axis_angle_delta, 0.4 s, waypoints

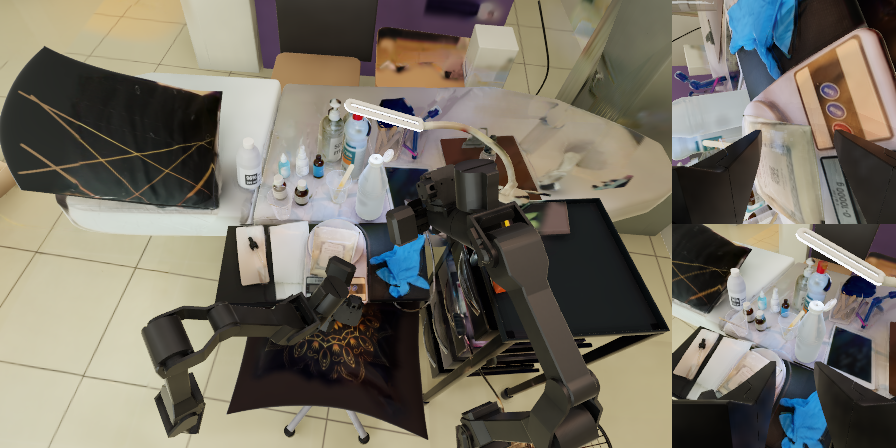R 349 -127 379, 71 41 -56, 50 -86 1, 26. L 321 -6 73, 77 -35 -53, -48 23 -85, 49. Camera -129 0 987, 56 2 -83, 8 -100 3

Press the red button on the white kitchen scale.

right rotation: -0.15 0.97 -0.21 0.1; gripper: 2.7
left position: 0.6 0.0 -0.6; rotation: -0.75 -0.45 0.49 0.3; gripper: 4.9
